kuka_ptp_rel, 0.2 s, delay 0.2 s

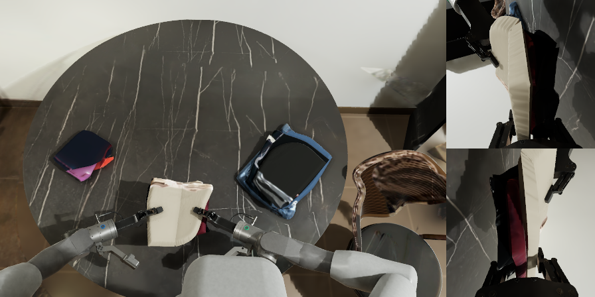R joints 45 36 -93 -99 -47 10 -6, 367 117 136, 41 88 -26, 1 28 96, 35. L joints -30 83 81 -95 54 -19 43, 358 248 137, 52 -81 -26, -1 30 -95, 33. Camera 19 34 1240, 47 2 -88, 8 -100 2

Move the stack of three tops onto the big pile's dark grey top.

R: PTP_REL {A1 -0.30, A2 1.64, A3 1.03, A4 -1.30, A5 -0.07, A6 -0.07, A7 0.69}
R: GRIP(28.4)
L: PTP_REL {A1 -1.05, A2 -0.93, A3 -0.65, A4 -0.03, A5 0.05, A6 -1.51, A7 -1.38}
L: GRIP(26.6)
